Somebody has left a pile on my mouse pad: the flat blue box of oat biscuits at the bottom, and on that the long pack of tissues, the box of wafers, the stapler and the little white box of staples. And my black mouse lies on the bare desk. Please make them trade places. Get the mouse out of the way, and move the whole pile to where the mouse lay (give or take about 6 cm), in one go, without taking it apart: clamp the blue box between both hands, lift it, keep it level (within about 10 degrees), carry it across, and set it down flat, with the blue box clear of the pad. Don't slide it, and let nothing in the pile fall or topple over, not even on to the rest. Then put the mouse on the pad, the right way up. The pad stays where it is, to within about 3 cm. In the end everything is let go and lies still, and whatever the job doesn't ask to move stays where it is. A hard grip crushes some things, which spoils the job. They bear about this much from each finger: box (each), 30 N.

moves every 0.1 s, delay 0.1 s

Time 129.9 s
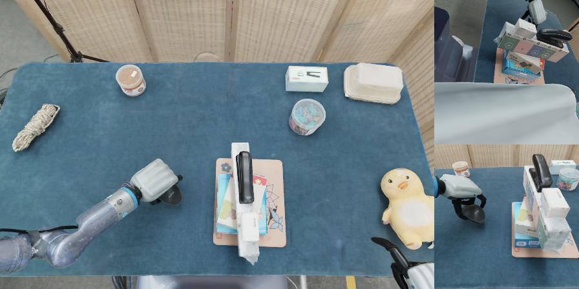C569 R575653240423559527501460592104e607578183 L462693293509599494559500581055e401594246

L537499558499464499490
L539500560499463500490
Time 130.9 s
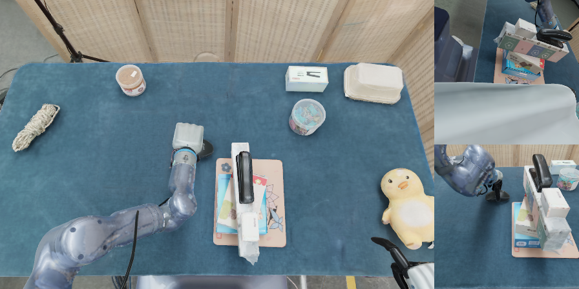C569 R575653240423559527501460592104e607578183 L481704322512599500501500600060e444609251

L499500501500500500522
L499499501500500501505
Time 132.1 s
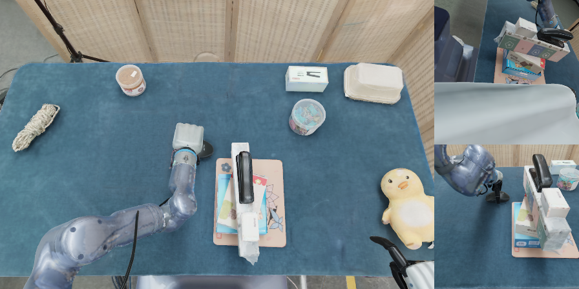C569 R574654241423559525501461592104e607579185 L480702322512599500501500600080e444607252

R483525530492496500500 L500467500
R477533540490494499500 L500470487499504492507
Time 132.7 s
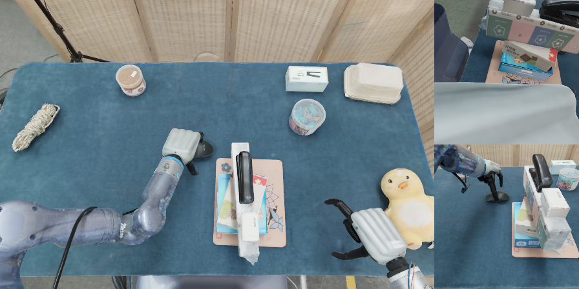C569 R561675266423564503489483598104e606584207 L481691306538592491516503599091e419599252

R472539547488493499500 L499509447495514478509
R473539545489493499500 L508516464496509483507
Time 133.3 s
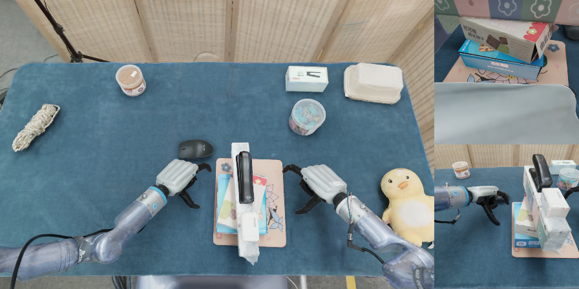C569 R546697288422560482479502598104e594598229 L486700291560577479529503596098e403616240

R486517500498499503500 L502502498
R494508500
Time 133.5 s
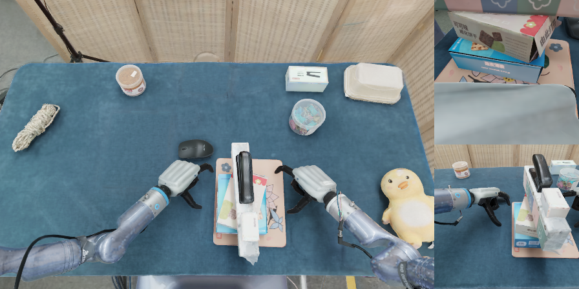C569 R543701289421558481478503598104e592602230 L486700291560577479530503595098e403617239

R497503500
hold
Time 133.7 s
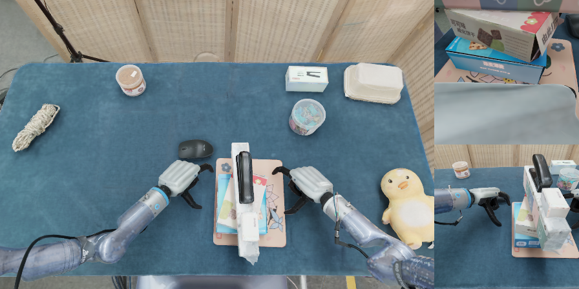C569 R542701288420557481478503598104e591603230 L486700291560577479530503595098e403617239

hold
hold
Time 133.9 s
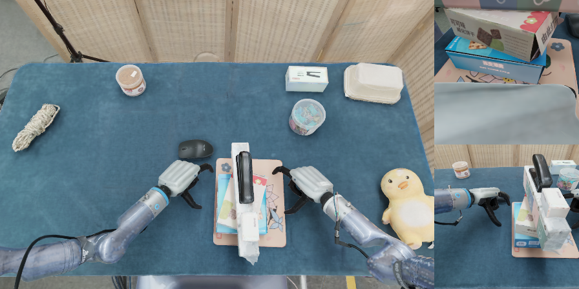C569 R542701289420557480478503598104e591603230 L486700290560577479530503596098e403617239

hold
R495502501500500501500 L505503500500500498500
R490504502500500502500 L508505501499500497500
R485503502499500504500 L512504500499500497500
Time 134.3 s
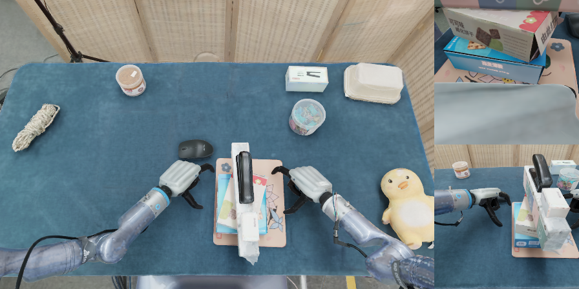C569 R541702289420556480478503598104e591604230 L488701290562576479530503596098e404619239

R483500502499500505500 L515501500499500496500
R483500501500499505500 L518500499499500495500
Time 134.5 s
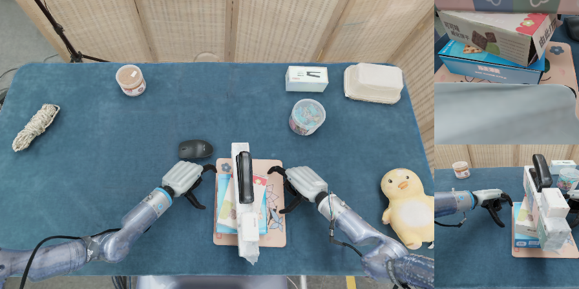C569 R537703289418553480478503598104e590606231 L491702290564573478529503596098e405621238

R483500500500499505500 L517500500499500496500
R486500500500500502485 L514500499499501498487
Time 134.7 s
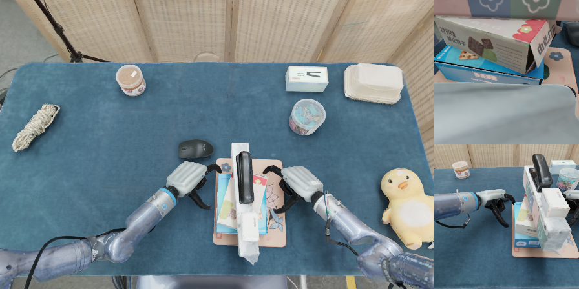C569 R534703289416550480478503597104e589607231 L494702290566571478529503596098e407622238

R488499501500500501485 L511499500500501499487
R490498500499500501494 L508499500500500499494
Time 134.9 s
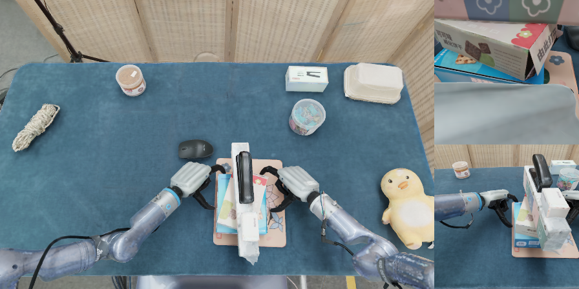C569 R532703290416550480478502598090e588608232 L496702290567571477530503595090e408623238

R492499499 L507499499
R494498499500500501484 L506499499500500500484
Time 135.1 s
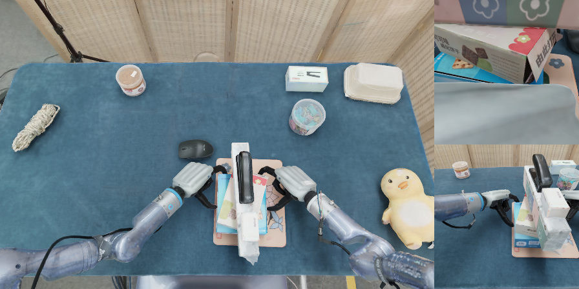C569 R530703289416550479478503597090e588608232 L497702290567571477530503595090e409623239

R494498500500500502484 L506498498499501499484
R492496500500499503492 L508497497499501499494
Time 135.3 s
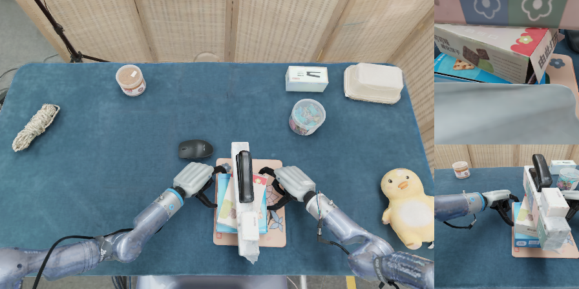C569 R531703289416550480478503598079e588608232 L497702290567571478529503596077e409623239

R490496499 L509497495
R489496499 L509497494
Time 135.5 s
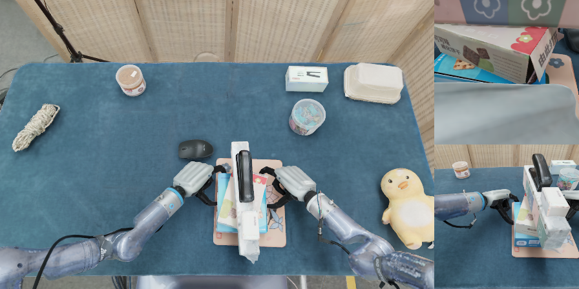C569 R531703290416549479478503598079e588608232 L497702290566571478529503596076e409623239

R489495498 L509497494499502498500
R489495499501499503500 L509497495499502497500
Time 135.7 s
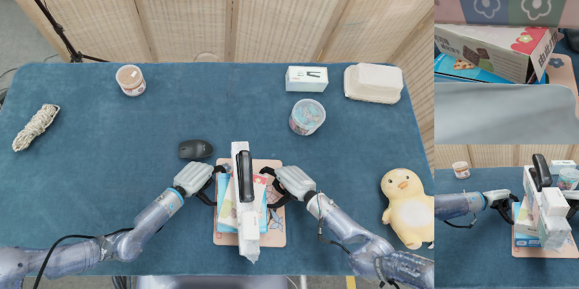C569 R531703290416550480478503598079e588608232 L497702290567571478529503596076e409623239

R488494499501499503500 L510496495499502498500
R489491500501499503500 L510493494
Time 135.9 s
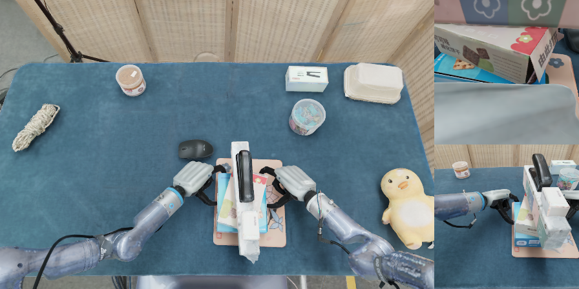C569 R531703290416550480478503598079e588608232 L497702291567571478529503596076e409623239

R489488500501499503500 L510490494
R489483500501499503500 L510486495500501497500
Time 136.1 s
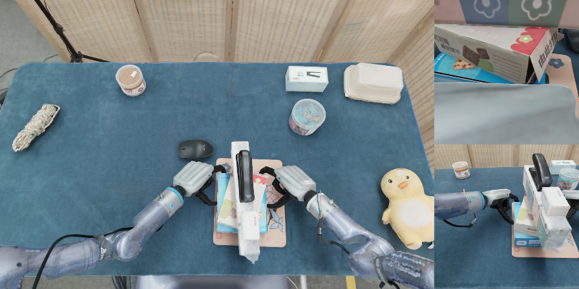C569 R531702289416550479478503597078e588607232 L497701290567571477529503596076e409622239

R489480500501499503500 L510483495500502497500
R488480501500499504500 L509482495
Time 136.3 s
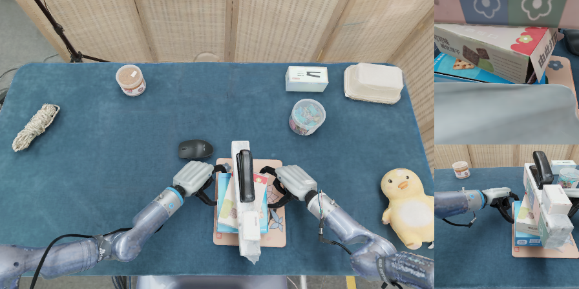C569 R531699289416550480478503597078e589605232 L497698290567571478529503596076e408620240

R488481501501499503500 L509483496
R489484501501499503500 L510486495
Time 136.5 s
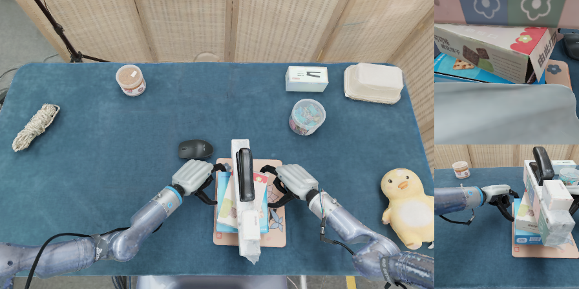C569 R531697290416550480478503597078e590603232 L497696291567571477529503596076e407619241

R489487500501499503500 L510489495
R489490500501499503500 L510492495
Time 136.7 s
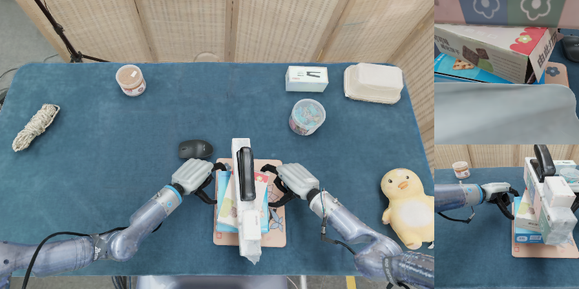C569 R531696290416550480478503597078e590602232 L497695290567571477529503596076e407618241

R489492500501499503500 L510494495
R488492500501499503500 L509495495
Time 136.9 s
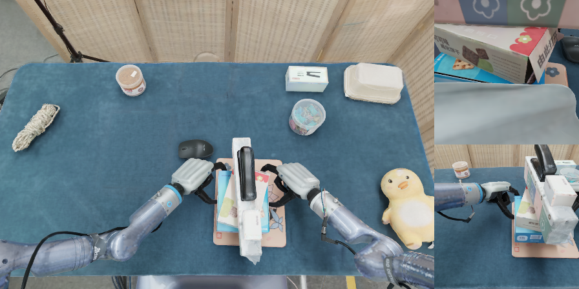C569 R531696290416550480478502598078e590601232 L497694291567571477529503596076e407617242

R488492500501499503500 L509495495
R488492500501499503500 L509495495
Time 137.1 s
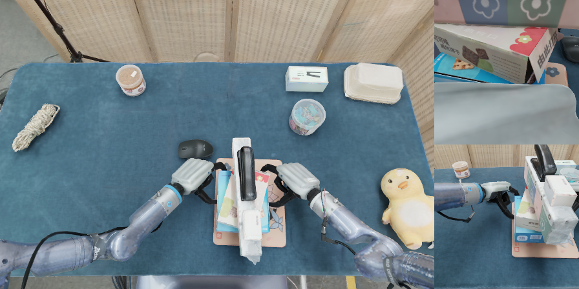C569 R531695290416550480478502598078e590601232 L497694291567571477529503596076e407617242

R489493500501499504500 L509495494
R489493500500499504500 L510495494
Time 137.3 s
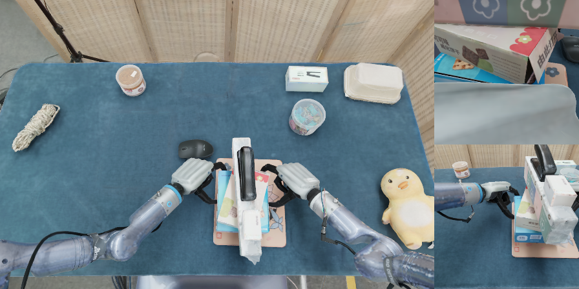C569 R531695290416550480478503598078e590601232 L497694291567571477529503596075e407617242

R489493500501499503500 L510496494
R489493500 L510496494
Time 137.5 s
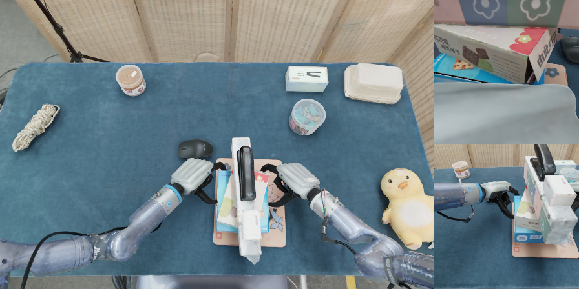C569 R531695290416550480478503598078e590601232 L497694291567571478529503596075e407617242

R489493500501499503500 L510495495
R489493501501499503500 L510495495
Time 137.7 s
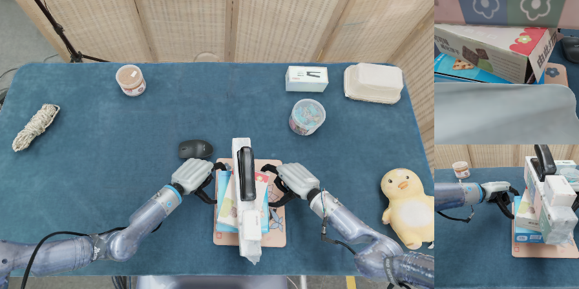C569 R531695289416550480478503598077e590601232 L497694290567571477529503596075e407617242

R489493501501499503500 L510495495
R489493500501499503500 L510495495
R485493501501499503500 L506495495
R481493501501498503500 L502495494499501499500
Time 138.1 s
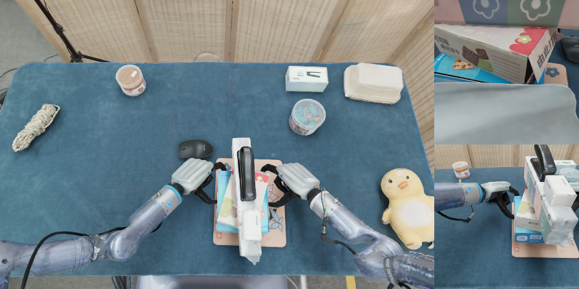C569 R531695290416550480478502598077e590602232 L497694291567571478529502596075e407617242

R476493501500498503500 L497496494
R474493500500498503500 L495497494499500498500
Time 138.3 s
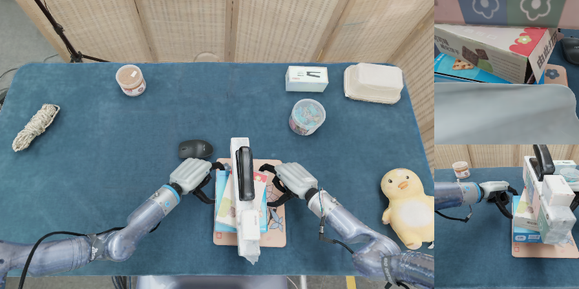C569 R529696290416551479477503597077e589602233 L495694291567571478529503596075e405616241

R467493500500497504500 L488497494500499498500
R462494500501497504500 L482496493
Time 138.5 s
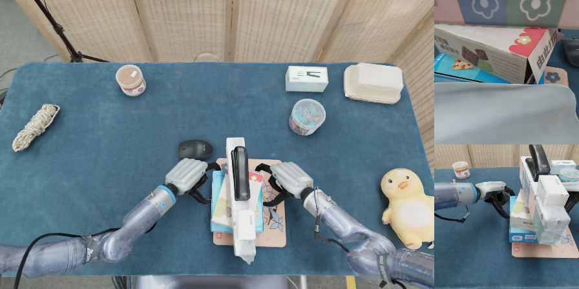C569 R525696290416550478476503597077e588602234 L491694290567571479527503596075e403616239

R455493501501496503500 L476496494500498498500
R453493500500496503500 L473497494499498498500
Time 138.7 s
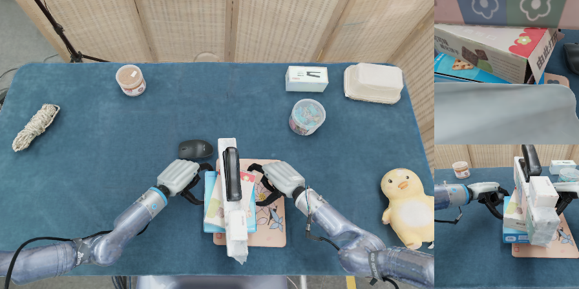C569 R519696290417551476474502596077e586603236 L485694290568571481525502597075e398615237

R451493500499496504500 L471497495499498498500
R451493500499496504500 L471496495500498499500
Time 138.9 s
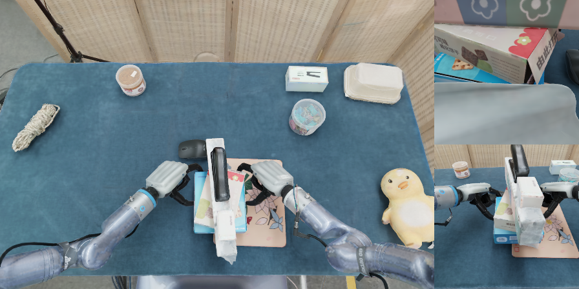C569 R511696291418550474472503596077e582604238 L477694289569570482523503597075e394615233

R452494500500496503500 L472496496500498499500
R452494500500496503500 L472495496500498498500
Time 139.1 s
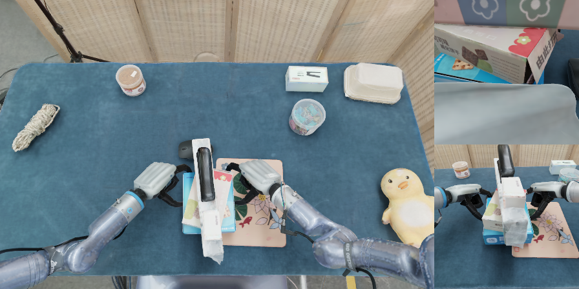C569 R503696291418550472469503595077e578606241 L470694289569571483520503598075e390613230

R452494499500496503500 L472495496501498498500
R452494500500496503500 L472495497501498498500
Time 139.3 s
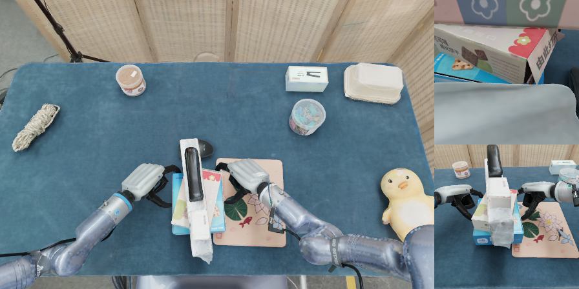C569 R496696291419550470467503594077e573607243 L462694289569570485518503598075e386612226

R453494499500496503500 L473495498501498498500
R453494499500496503500 L473495499501498499500
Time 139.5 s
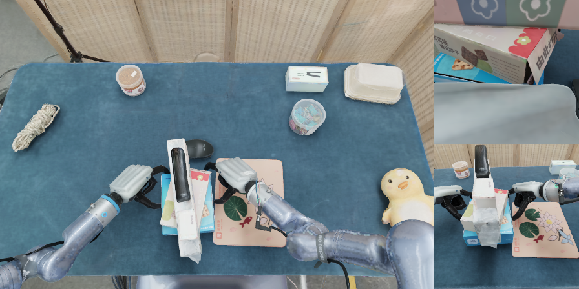C569 R490696292419550469466503594077e570607245 L457694288570570486516503599075e384611223

R453494498499495503500 L473495498501498499500
R452494498499495503500 L472495498501498498500
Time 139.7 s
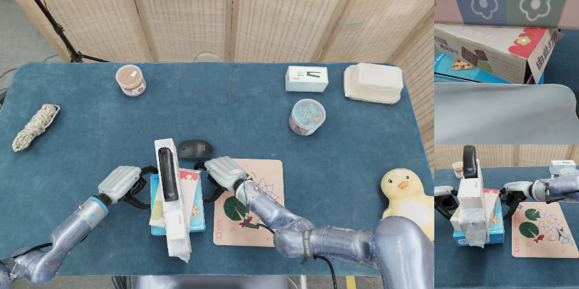C569 R481696292420550466463503593076e563608247 L448694288570570488513503599075e381608221

R455495497500496502500 L475495499502498498500
R459496497500496502500 L479496499
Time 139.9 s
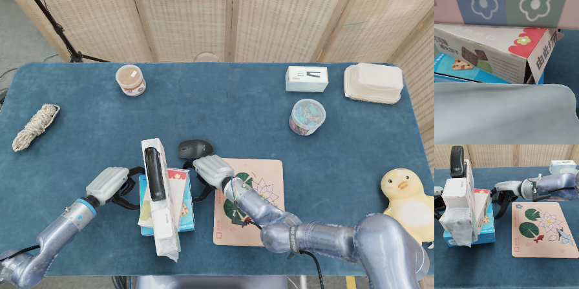C569 R474696293421550465461503592076e558609248 L440695288570570490511503599075e380607219

R467500496499497502500 L487499500502499498500
R473503496499498502500 L493502500
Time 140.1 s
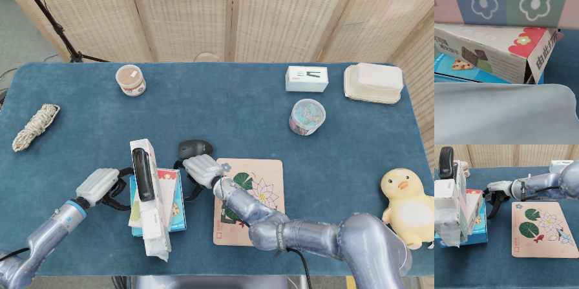C569 R468697293422550463459503591076e553611249 L435695287570571492509502600075e379606218

R482508495 L502506500
R488509496 L508507501501501497500
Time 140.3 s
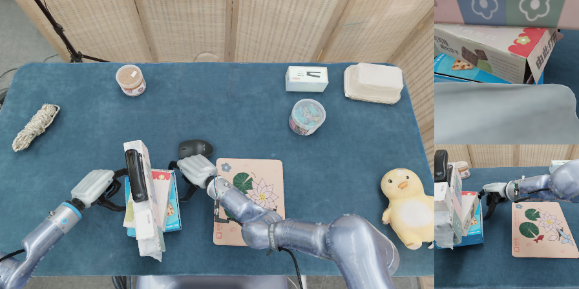C569 R466699293422550463459503591076e551613248 L433698287570571492509502600075e380608218

R492506496 L512504501501501497500
R493503496 L513500501501502497500
